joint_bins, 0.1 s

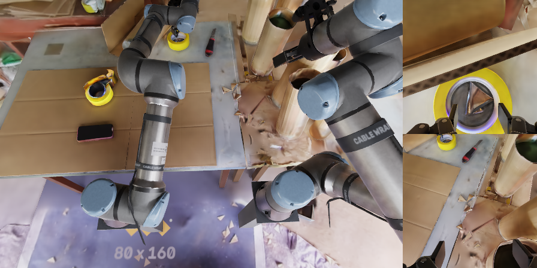R joints -64 -49 -116 -75 87 5, 351 -297 408, 47 17 -87, 34 -94 0, 87. L joints -102 -155 -33 -66 109 -50, 910 69 76, 32 27 -91, 65 -76 0, 56. Camera -159 -20 928, 45 -1 -89, -4 -100 -1

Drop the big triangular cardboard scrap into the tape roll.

128 128 128 128 128 128 255 128 128 129 128 128 128 163
